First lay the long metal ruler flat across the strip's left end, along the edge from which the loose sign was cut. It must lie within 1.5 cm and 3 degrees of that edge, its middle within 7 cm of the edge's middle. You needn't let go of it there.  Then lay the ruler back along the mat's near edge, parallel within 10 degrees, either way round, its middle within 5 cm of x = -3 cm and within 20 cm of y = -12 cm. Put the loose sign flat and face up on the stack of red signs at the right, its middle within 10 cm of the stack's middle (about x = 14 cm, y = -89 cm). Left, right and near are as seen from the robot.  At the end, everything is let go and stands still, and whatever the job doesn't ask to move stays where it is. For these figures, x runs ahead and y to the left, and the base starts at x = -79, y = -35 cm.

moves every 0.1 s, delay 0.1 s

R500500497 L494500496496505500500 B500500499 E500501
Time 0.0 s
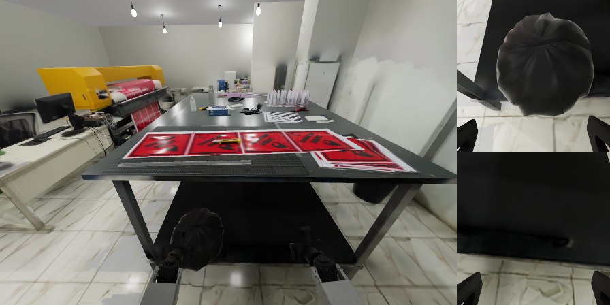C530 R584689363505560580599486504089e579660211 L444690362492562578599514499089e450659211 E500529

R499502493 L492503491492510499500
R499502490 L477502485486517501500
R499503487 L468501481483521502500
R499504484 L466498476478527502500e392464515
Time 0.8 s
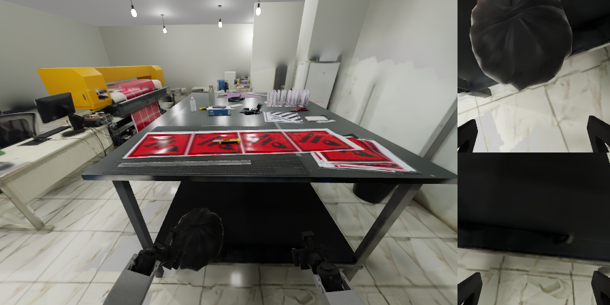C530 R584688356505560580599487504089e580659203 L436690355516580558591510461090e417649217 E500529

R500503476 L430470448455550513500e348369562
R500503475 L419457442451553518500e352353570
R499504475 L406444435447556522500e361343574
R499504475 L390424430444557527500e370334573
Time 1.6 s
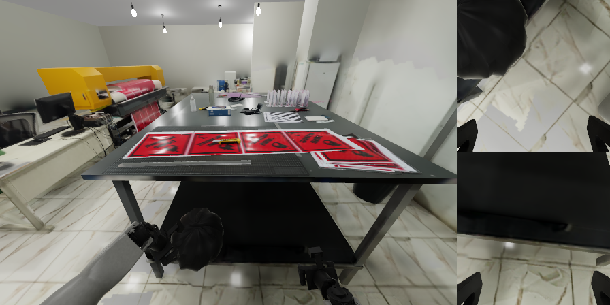C530 R584688340505560580599486504089e580657189 L438680352527593526562504421090e387625236 E500529

R499503492 L342387417450541534500e418349522
R499502497 L343394418452536532500e426361513
R500500492 L328378418455534531500e427359498
R500500492 L332385421458530529500e435371491
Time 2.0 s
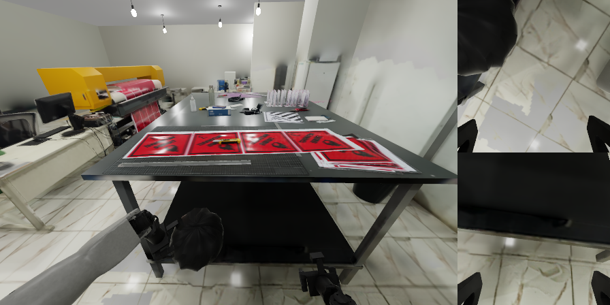C530 R584689337505560580599486504089e580656185 L435673351523596514548502412090e379612244 E500529

R500501495 L339392424461526528500e442383485
R499503490 L329377424464525526500e443384473
R499502492 L338386428467521524500e450396470
R500503488 L328375431473519519500e450396454
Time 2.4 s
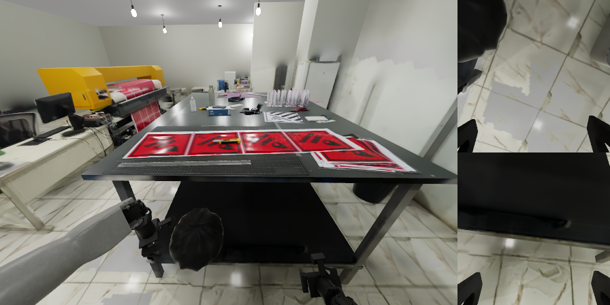C530 R584689335505560580599486504089e580656183 L426665347517599503537496407090e372597248 E500529

R500502492 L341385436476516516500e456409453
R500501490 L334376439482514511500e458411441
R499502488 L327372446491511502500e459411428
R500501486 L323370451499509494500e463414419
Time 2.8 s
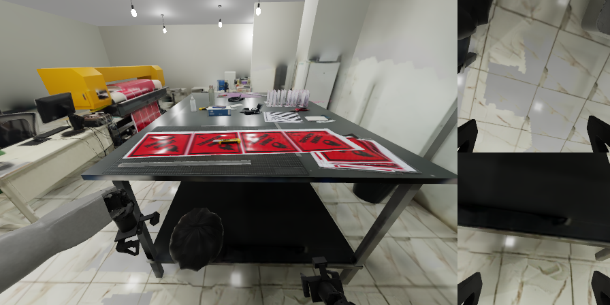C530 R584689332505560580599486504089e580654180 L410652342510599494529491405090e365582245 E500529

R500503487 L324375456507507486500e468420414
R500499488e500498489 L326382460513504479500e473429414
R500500490e501503491 L344401466516501479500e480445424
R499502492 L369420471517500479500e486459438
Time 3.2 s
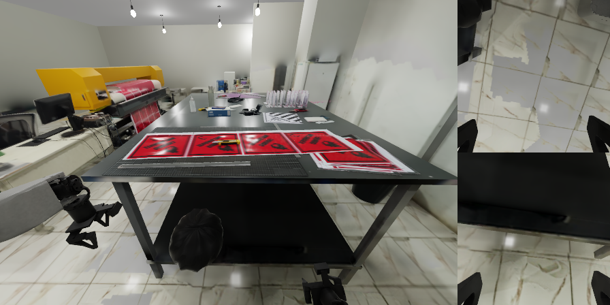C529 R587688334503559580599486506089e586652182 L384631338518598496524492403090e363566234 E500529

R499504495 L405443476514499485500e492473456
R499504497 L442466484509498493500e496485473
R499504498 L480492492
R499504498 L507512498497502499500
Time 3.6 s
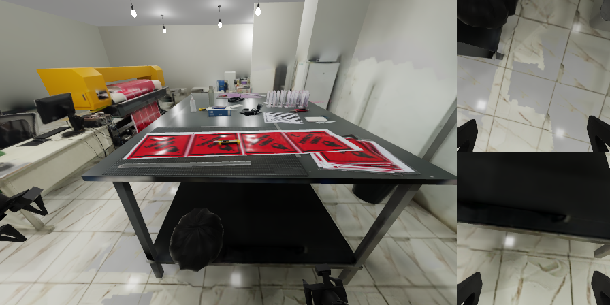C529 R586688333503560580599486507089e586651180 L352609330531594513527505404090e361556219 E500529

R499503498 L511516499497502498500
R499503498 L507508501
R500503499 L500503499
R500503500 L497502498
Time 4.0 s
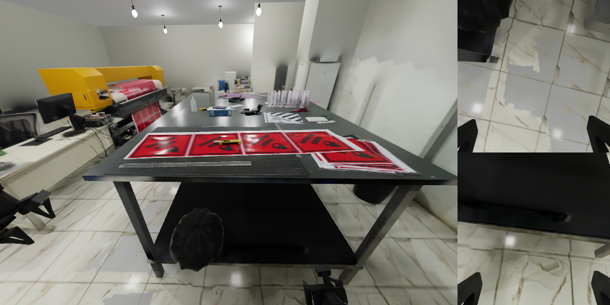C529 R587688332503560580599486506089e586651180 L357613331533594509523501403090e361557220 E500529

R500502500 L498502498
R500502500 L498502499
R500502500 L499502500
R500502500 L500502500
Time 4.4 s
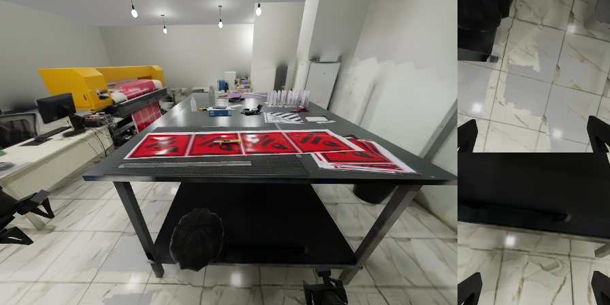C529 R587688332503560580599486506089e586650180 L356613331533594509524501403089e361556220 E500529

R500502500 L501502500
R500502500 L501502500
L500502500
R500502500 L500502500
R500495500e500495500 L500495500e500495500
R500488500e500488500 L500488500e500488500
R500482500e500481500 L500482500e500482500
R500478500e500478500 L500477500e500478500
R500477500e500477500 L500475501e500477501
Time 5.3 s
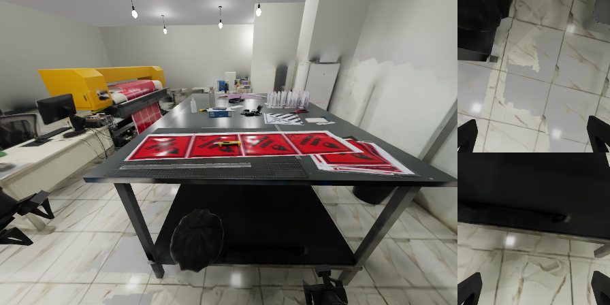C529 R583692324505560580599486504089e579655172 L352617328534594508522501402089e354561218 E500529

R500477500e500477500 L500475501e500477501
R500477500e500477500 L500476501e500477501
R500477500e500477500 L500477500e500477501
R500477500e500477500 L500477500e500477501
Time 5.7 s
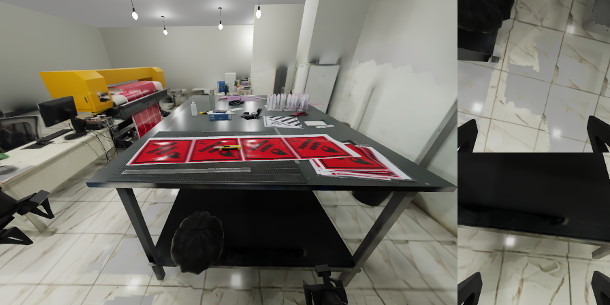C529 R585686332504560580599486506089e584649180 L354611332533594509524501403089e359555221 E500529

R500477500e500477500 L501478500e500477501
R500477500e500477500 L500477500e500477501
R500477500e500477500 L500477500e500477501
R500477500e500477500 L500477500e500477500
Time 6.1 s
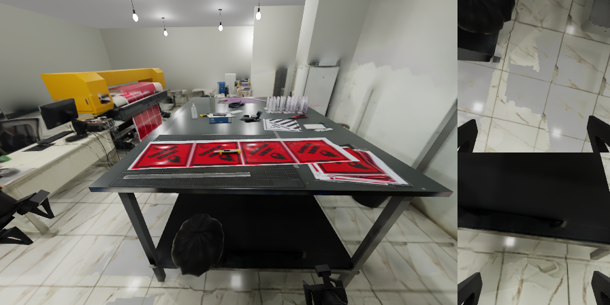C529 R584689329504560580599486506089e582652177 L353614329533594509523501403089e357558218 E500529

R500477500e500477500 L500478500e500477500
R500480500e500480500 L500481500e500480500
R500487500e500487500 L500487500e500487500
R500494500e500492500 L500498497e500493500
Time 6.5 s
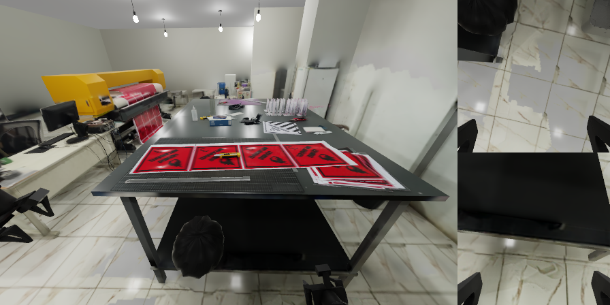C528 R584684332504559580599486505089e581649180 L353607335533594511523504403089e356554223 E500529

R500498500e500494500 L500506495e500496500
Re499494500 L500508495e500498500
Re499494500 L501503498e500498501
R500496500 L501495502
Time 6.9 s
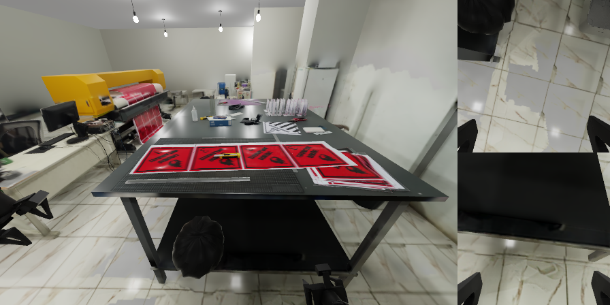C528 R584685332504560580599486505089e581649180 L353612332534594507523499403089e356554223 E500529

L501488506
L500498501
L500505497
L500503498
